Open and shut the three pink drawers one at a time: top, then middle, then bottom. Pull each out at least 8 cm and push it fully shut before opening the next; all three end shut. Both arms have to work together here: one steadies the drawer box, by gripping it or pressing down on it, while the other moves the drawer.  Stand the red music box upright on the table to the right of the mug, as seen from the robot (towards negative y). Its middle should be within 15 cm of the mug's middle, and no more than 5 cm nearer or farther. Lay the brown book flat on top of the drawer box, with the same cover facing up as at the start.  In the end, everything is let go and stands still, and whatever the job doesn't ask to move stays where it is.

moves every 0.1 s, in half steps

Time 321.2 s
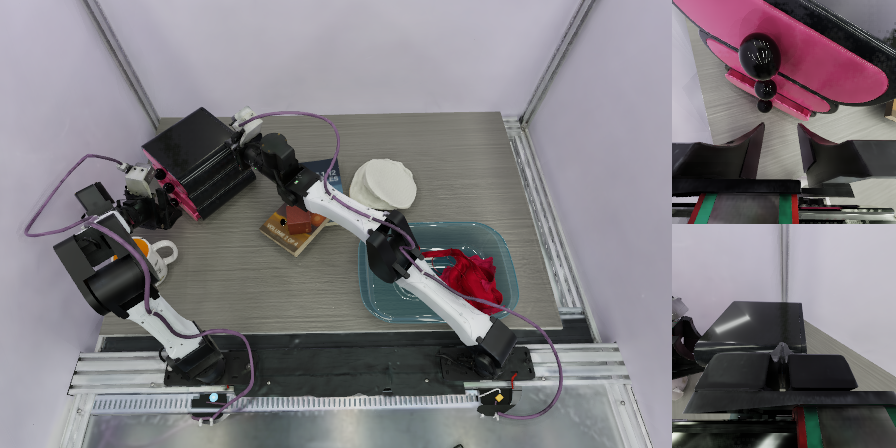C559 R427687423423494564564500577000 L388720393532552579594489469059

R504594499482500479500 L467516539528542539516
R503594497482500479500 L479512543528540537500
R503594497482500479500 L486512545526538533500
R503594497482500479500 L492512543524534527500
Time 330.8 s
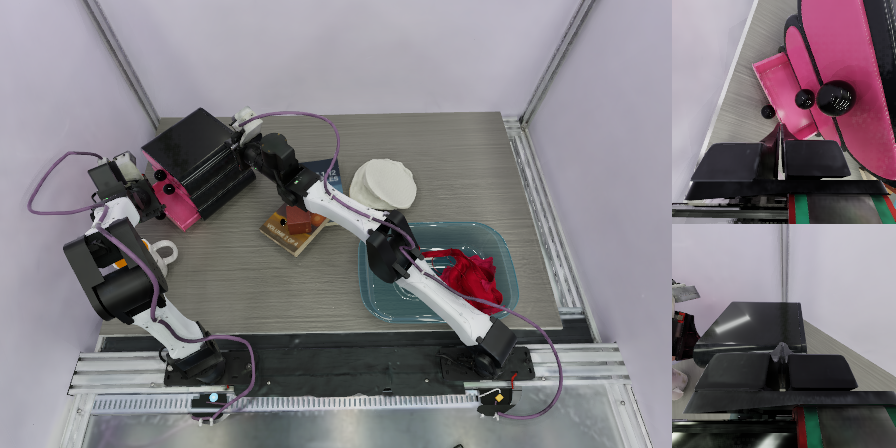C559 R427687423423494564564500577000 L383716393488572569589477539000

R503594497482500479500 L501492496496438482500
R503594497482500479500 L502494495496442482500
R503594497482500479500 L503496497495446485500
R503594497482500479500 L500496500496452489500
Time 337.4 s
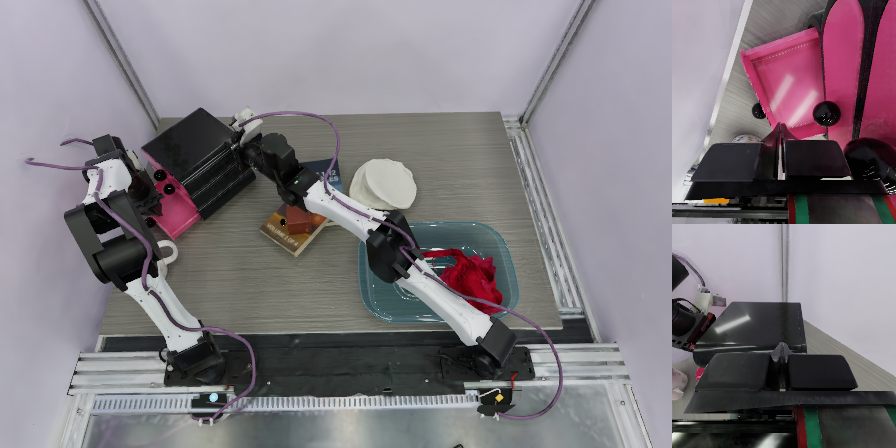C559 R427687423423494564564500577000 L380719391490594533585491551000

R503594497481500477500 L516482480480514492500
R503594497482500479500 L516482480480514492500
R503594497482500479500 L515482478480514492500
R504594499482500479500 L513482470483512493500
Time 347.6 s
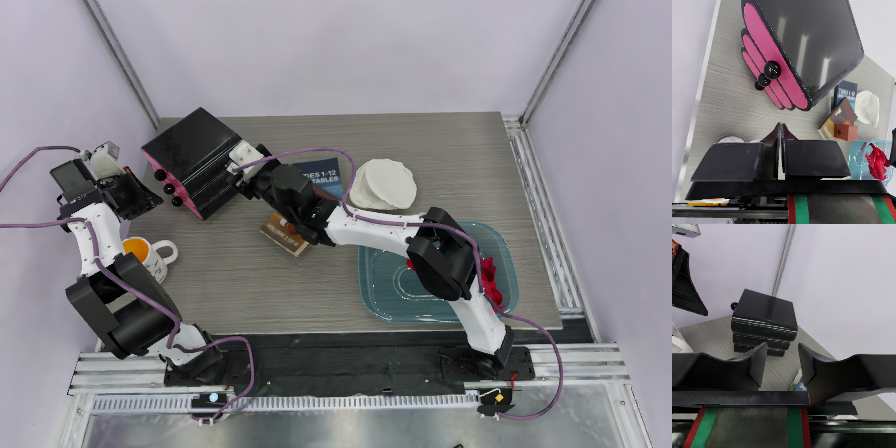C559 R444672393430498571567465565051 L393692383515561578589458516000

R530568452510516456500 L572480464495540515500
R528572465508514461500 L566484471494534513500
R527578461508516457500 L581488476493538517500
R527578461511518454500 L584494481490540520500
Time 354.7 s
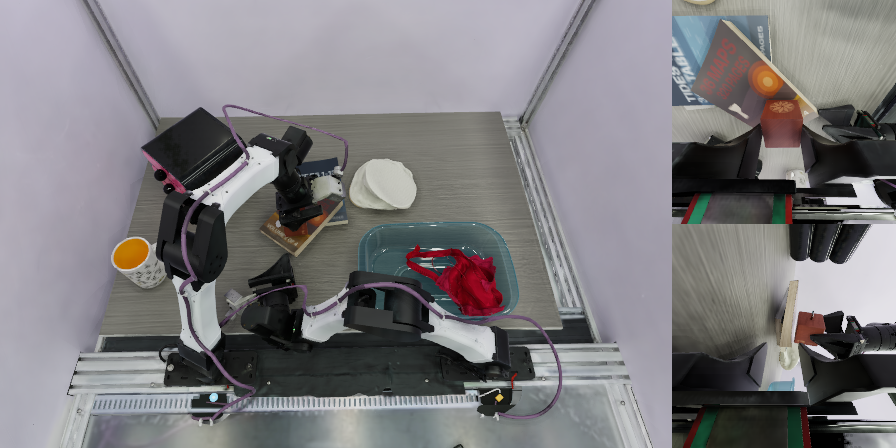C559 R464726358478519596494402518051 L468711380528596500511496401055

L399418455507508495490
L408440449506510494490
L416470442501512496490
L421488445501514496490
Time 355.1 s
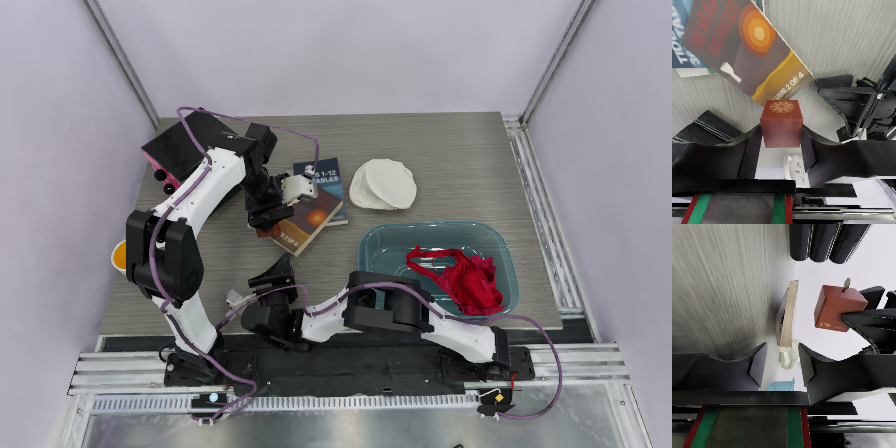C559 R464726358478519596494402518051 L453705374528596501511498401055

L423494450500514494490
L422496453502512493490
L425494456506514492490
L430498457506514492490
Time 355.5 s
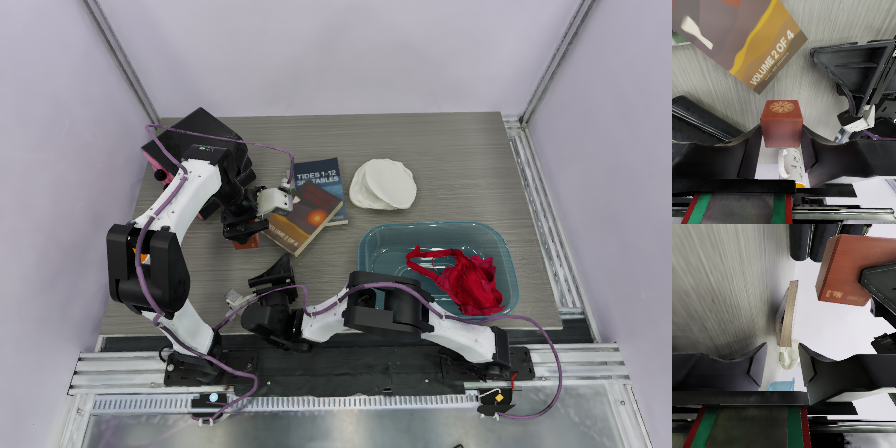C559 R464726358478519596494402518051 L440708368527596499509496401055

L432504456506514492490
L432508458508514493490
L435512459508514493490
L436514461508514493490
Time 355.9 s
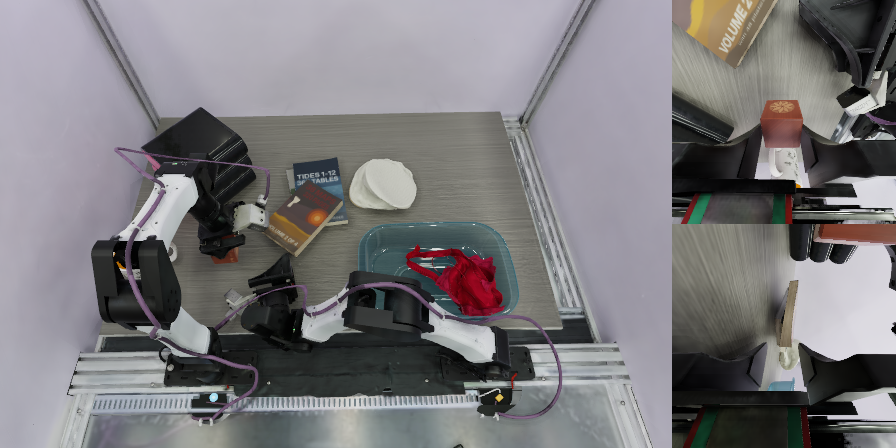C559 R464726358478519596494402518051 L428712360528596496508494400055

L438516469510514492490
L441518472510514492490
L461510480511512494490
L474508486511514494490
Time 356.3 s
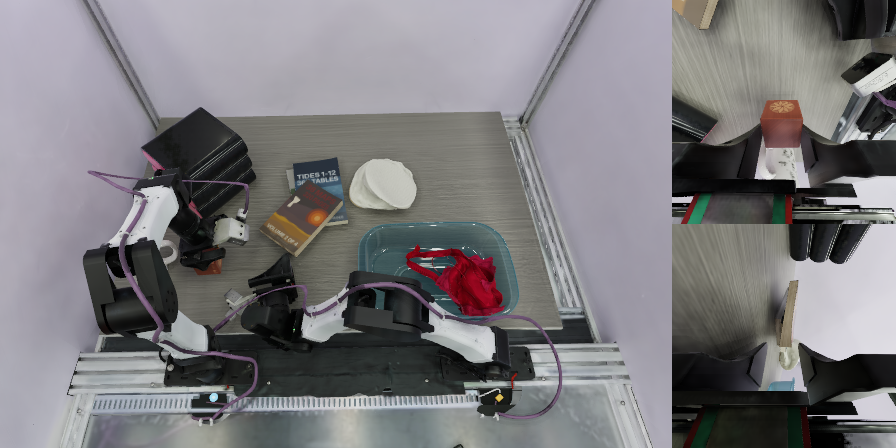C559 R464726358478519596494402518051 L418717356529596496506494400055

L482508491511514494490
L480510490511512494490
L480510490509508495490
L484506491509508495490
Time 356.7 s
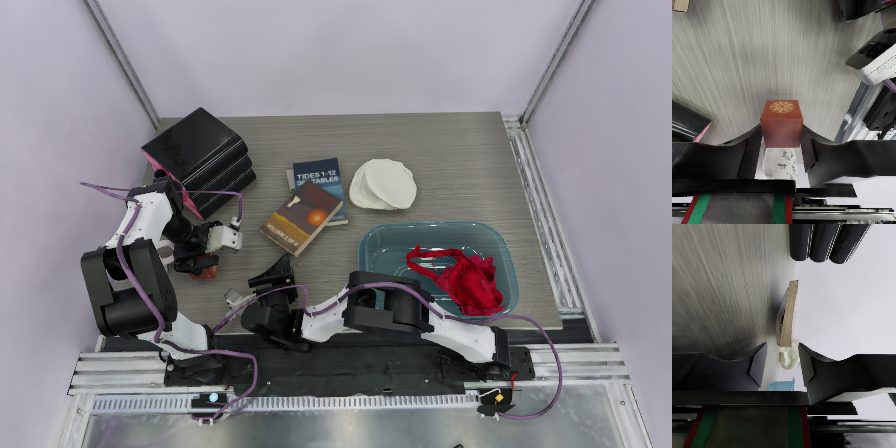C559 R464726358478519596494402518051 L414720354529596497502496400055

L492502494507508495490
L492502494507506495490
L492502494507506495490
L490504491505504496490
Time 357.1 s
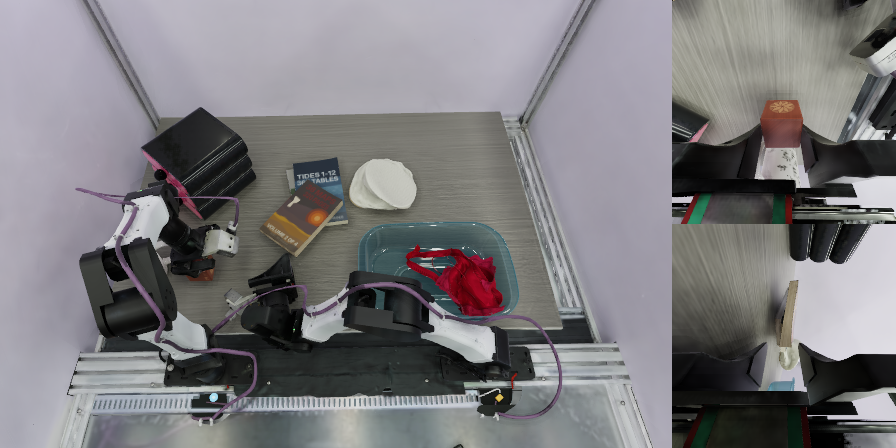C559 R464726358478519596494402518051 L412722354529596498501497400055

L493502492505504496490
L498498494505504496490
L501496496503504497490
L502494495
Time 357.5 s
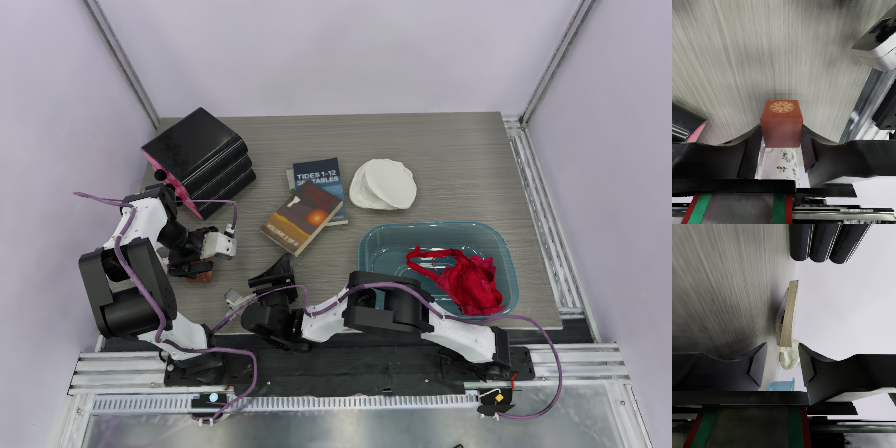C559 R464726358478519596494402518051 L411723353529596498500498400055

L502492495
L502492495
L502492495
L502494495
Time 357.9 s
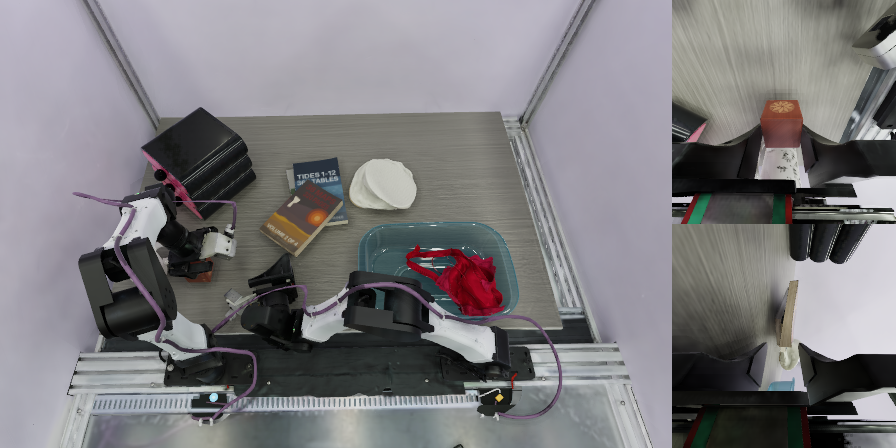C559 R464726358478519596494402518051 L411723353529596498499498400055

L504494494
L506494494
L506494494
L506496494
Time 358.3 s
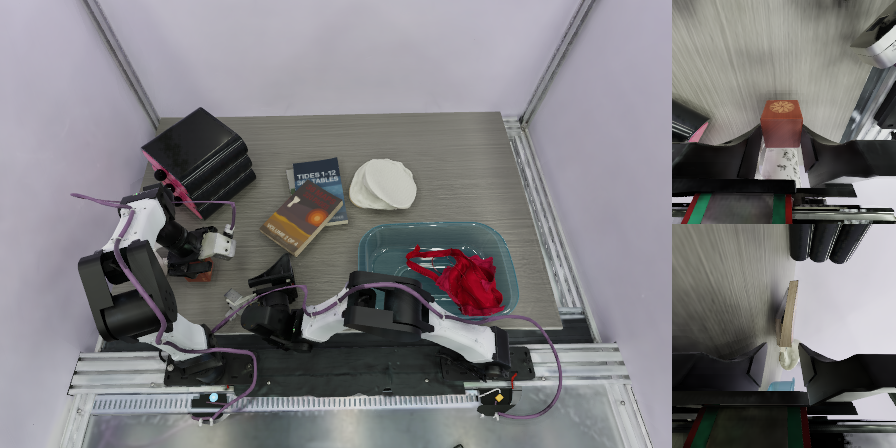C559 R464726358478519596494402518051 L411722353530595499498500400055

L504500494
L501502497
L501502497
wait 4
L498512501
L498524501
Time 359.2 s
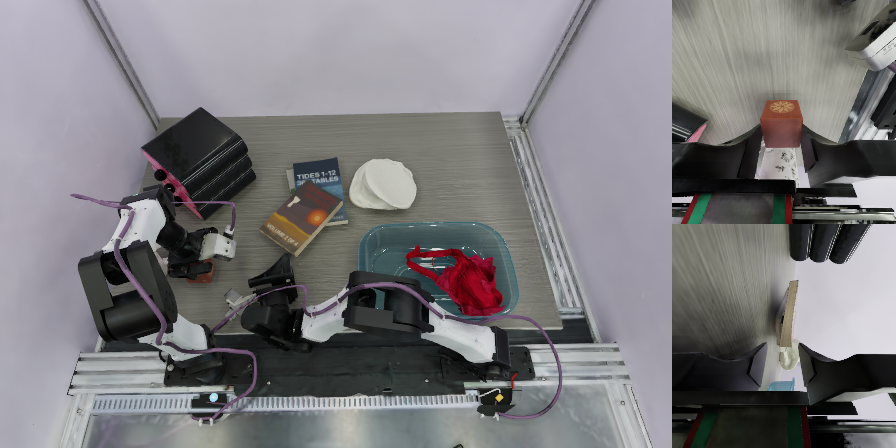C559 R464726358478519596494402518051 L412722352531595498498498400055

L499530503
L497530510
L495526515
L495528515
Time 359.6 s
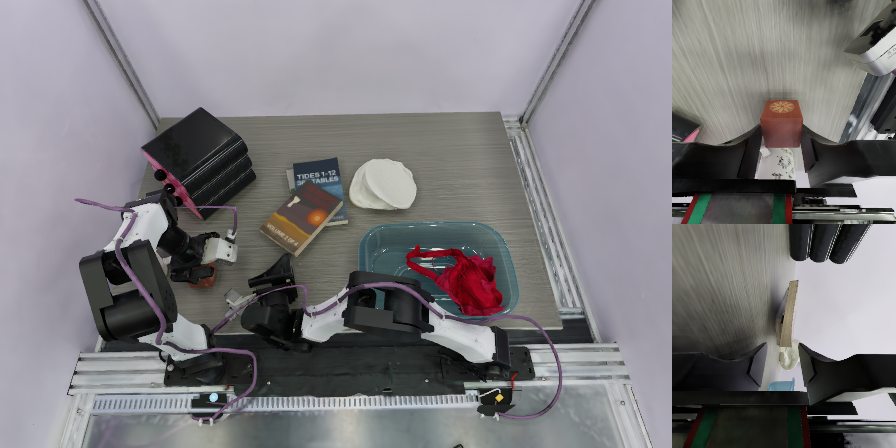C559 R464726358478519596494402518051 L412725351531595497498498400055

L495522515
L495518515
R505504515 L495512515503500501532
R509508531 L496510512503500501532
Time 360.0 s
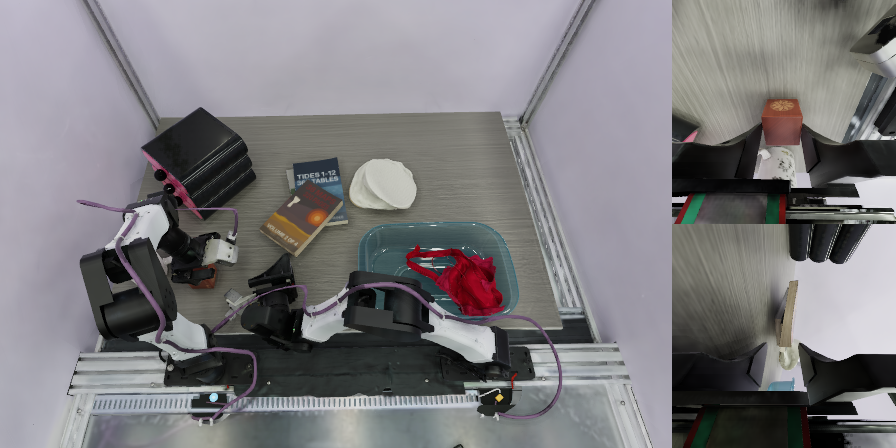C559 R464726359478519596494402518051 L412727351531595498498498400071

R511510543 L491490512503500501527
R517512554 L487468511
R522516558 L482448510
R523520553 L481430511
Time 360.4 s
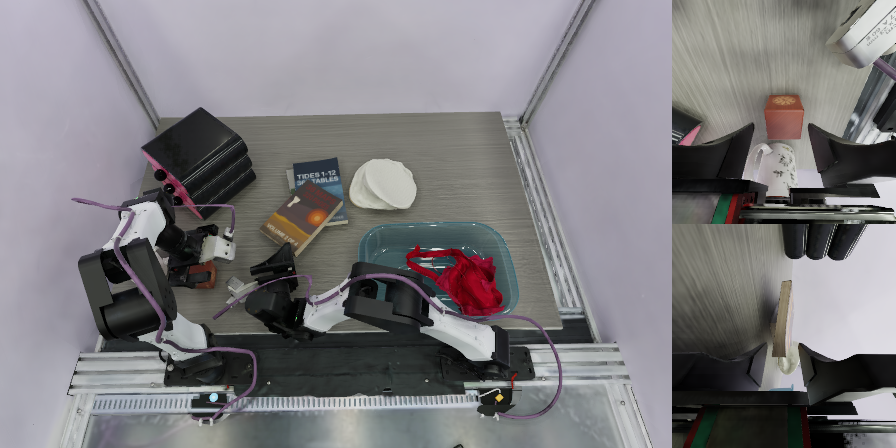C559 R465724366479518596497402518051 L410723352531595499499499400085

R520524540498496494500 L500416511509494495500
R516524528498496494500 L518408510513486489500
R513524519498496494500 L528414507516484486500
R512520511498496494500 L529410511517474481500
